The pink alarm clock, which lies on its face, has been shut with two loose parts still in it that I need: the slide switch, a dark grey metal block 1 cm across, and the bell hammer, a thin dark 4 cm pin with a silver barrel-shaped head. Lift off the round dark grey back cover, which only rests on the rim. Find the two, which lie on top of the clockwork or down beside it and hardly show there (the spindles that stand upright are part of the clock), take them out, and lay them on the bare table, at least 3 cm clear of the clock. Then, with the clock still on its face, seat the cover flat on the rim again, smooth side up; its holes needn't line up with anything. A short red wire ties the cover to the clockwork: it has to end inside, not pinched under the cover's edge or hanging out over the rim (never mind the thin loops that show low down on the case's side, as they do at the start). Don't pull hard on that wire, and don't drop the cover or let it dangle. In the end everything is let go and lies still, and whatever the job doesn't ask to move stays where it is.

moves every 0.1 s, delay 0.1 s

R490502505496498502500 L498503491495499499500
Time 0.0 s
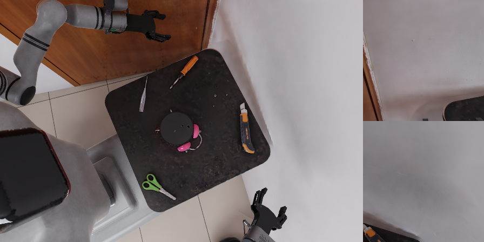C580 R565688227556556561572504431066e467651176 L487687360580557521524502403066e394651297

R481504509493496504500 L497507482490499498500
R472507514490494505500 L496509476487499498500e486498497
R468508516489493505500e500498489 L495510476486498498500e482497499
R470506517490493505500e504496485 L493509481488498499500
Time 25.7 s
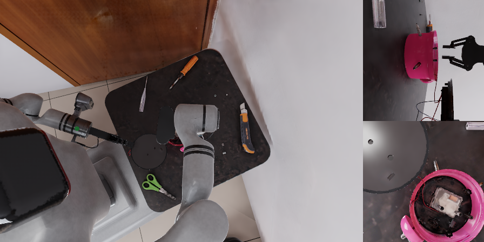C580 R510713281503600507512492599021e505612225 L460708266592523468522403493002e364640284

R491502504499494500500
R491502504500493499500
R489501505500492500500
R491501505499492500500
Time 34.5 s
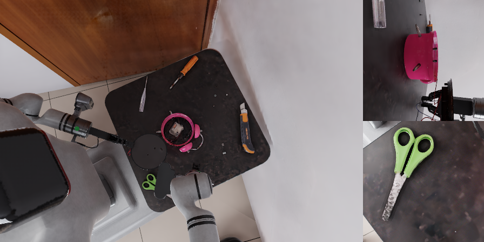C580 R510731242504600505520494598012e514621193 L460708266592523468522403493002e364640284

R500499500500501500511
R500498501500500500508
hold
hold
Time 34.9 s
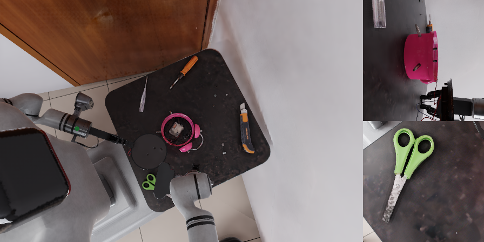C580 R509731242504600505521495598022e514622192 L460708266592523468522403493002e364640284

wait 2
R501491501500502500500 L508500507
R501484501500504500500 L517500514
R504476500500509500500 L525500521
R504471498499513501500 L528500524501500501499
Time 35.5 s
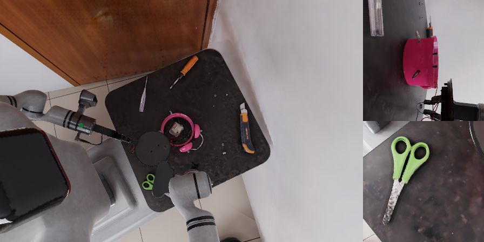C580 R509725243503600505527495596022e515619192 L465708271592523468522403493002e367641287

R505475498499511501500 L524499521
R506474499499510500500 L524499520
R506470499499511500500 L526501522
R506472501499508500500 L524499521
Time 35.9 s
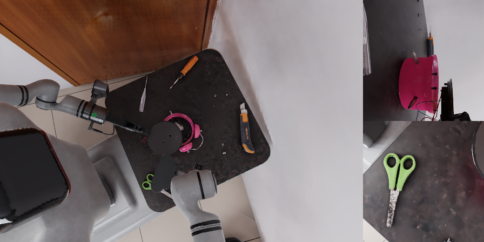C580 R509716243502600503541496591022e518615191 L474708278592524468523403493002e371643293

R509472500499508500500 L521501517
R509467502499510500500 L520503516
R509472502499508500500 L516501512
R508473501499507500500e503491500 L509505505
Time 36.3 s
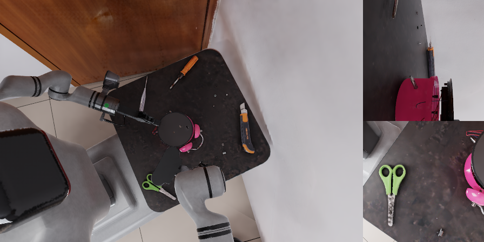C580 R511704244501600502552498586022e520609192 L482709285592524468523403492002e377646298

R508472501499508500500e503491499 L503511502
R507474502500508500500 L503510500
R505485500500505500500 L503503499
R505487499499504500500 L503500500
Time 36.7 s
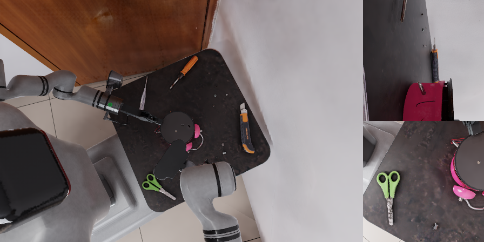C580 R513694245500600501560499580022e521605192 L483713286592524468523403492002e381647299

R505486500499504500500 L502499501
R506486502500504500500 Le499498505
R505489500500504500500 Le499498506
R504491500500503500500
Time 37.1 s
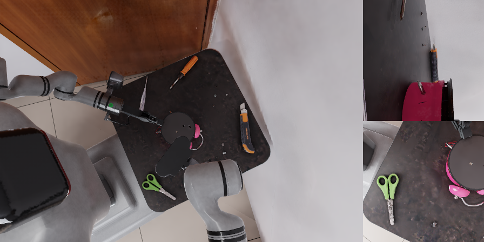C580 R514689245499600501564500577022e522602193 L484713286592524469523403493002e382647300

R504492500500502500500
R504492500500503500500
R504492500500503499500
R503492500
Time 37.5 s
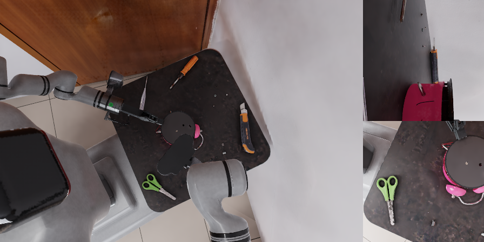C580 R514686245499600501566500575022e522601193 L484713286592524469523403493002e382647300

R503495500500501500500
R503497499
R503499499
R502499499
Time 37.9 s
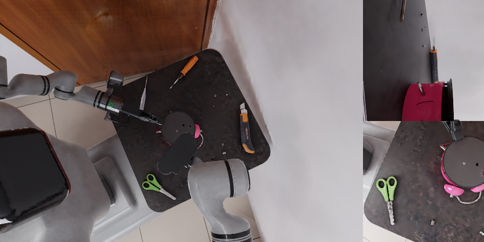C580 R515685245499600501567500575022e522600193 L484713286592524469523403493002e382647301

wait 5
L499503499
L498505498
L499504498
L501502499
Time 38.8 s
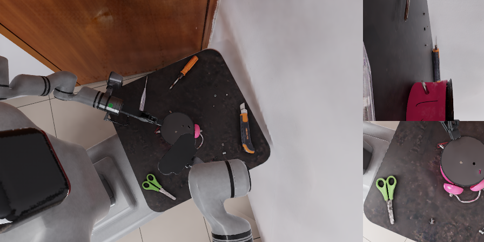C580 R515684245499600501567500574022e522599192 L483714286592524468523403492002e384648300

L501503500
L501505500
L501506500
L501505500
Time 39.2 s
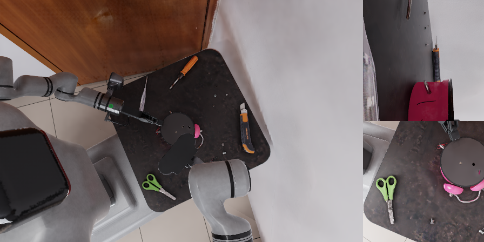C580 R515684245499600501567500574022e522599192 L483715286592523468522403492002e386648300

L500503500
L500502500
L499502500
L499502500
L499502500
L499502500
L500502500
L500502500
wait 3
L499501500
hold
L498500501501501500514
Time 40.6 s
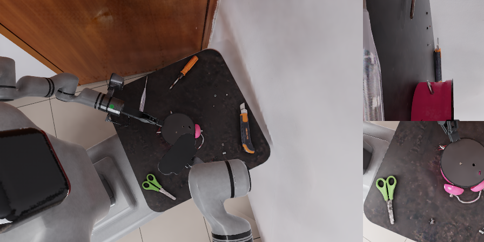C580 R515684245499600501567500574022e522600192 L483716286592524469523403493002e386649300

L496500501500501500512
L493499503500500500509
L492496503
L485495499
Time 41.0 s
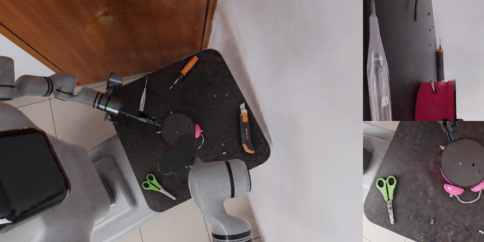C580 R515684245499600501567500574022e522600192 L481717287592525469524403492013e385648300

L481495495
L480489493
L481482494
L486477496
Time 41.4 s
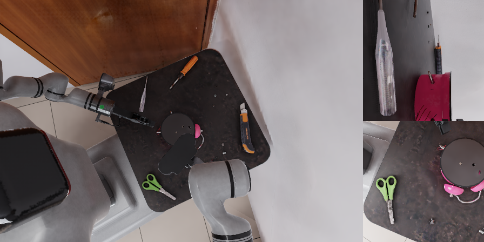C580 R515684245499600501567500574022e522600192 L474713284592524468523403492013e377646299

L490475498
L495482499
L496494500
L499498499
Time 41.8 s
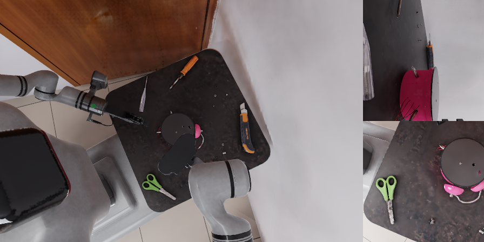C580 R515684245499600501567500574022e522600192 L471708284592525469524403492013e369642298

L501496498
L501496499
L501496499
L501497499
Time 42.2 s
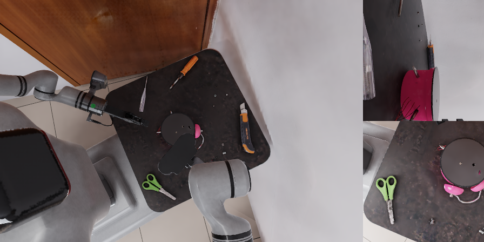C580 R515684245499600501567500574022e522600192 L471707284592525469523403492013e369642298

L501498499
hold
hold
hold
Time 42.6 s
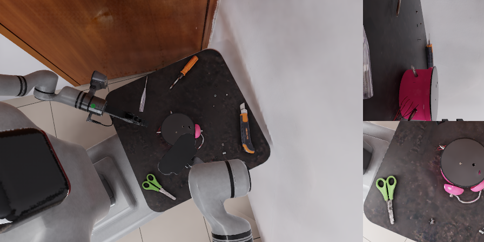C580 R515684245499600501567500574022e522600192 L472707284592524468523403492013e369642298

hold
hold
hold
hold
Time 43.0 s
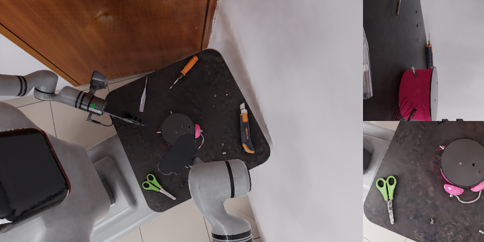C580 R515684245499600501567500574022e522600192 L472707284592524468523403492013e369642298

hold
hold
hold
hold
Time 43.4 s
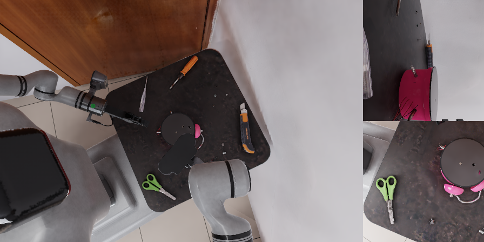C580 R515684245499600501567500574022e522600192 L472707284592524468523403492013e369642298

hold
hold
hold
hold
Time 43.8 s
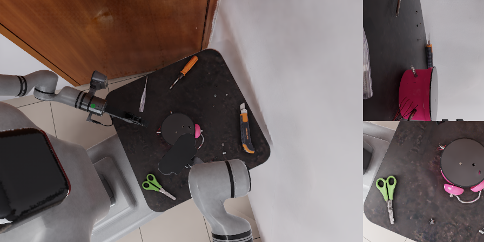C580 R515684245499600501567500574022e522600192 L472707284592524468523403492013e369642298

done
